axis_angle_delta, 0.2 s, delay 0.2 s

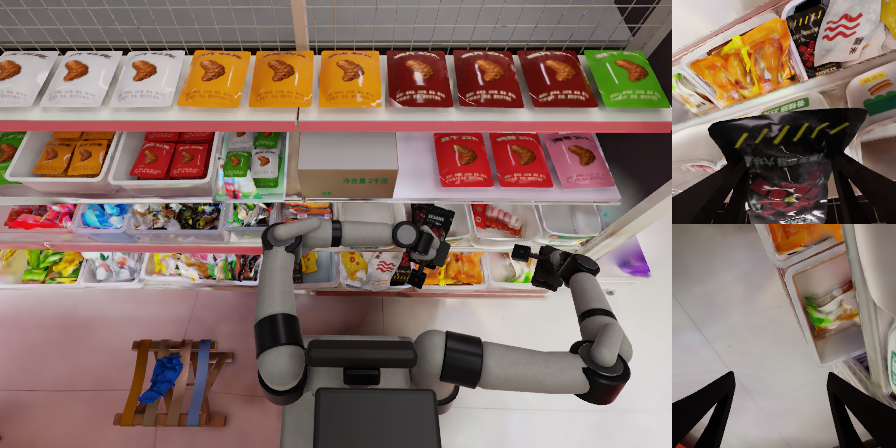R 301 -535 540, 11 -4 -99, 91 -39 12, 69. L 356 -208 574, 37 -15 -92, 39 92 1, 61. Camera -106 33 1592, 47 2 -88, 2 -100 -1

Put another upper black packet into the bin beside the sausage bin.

right position: 0.0 0.0 0.0; gripper: 7.0
left position: 6.8 -4.4 0.7; rotation: -0.30 -0.38 0.87 15.9; gripper: 2.1
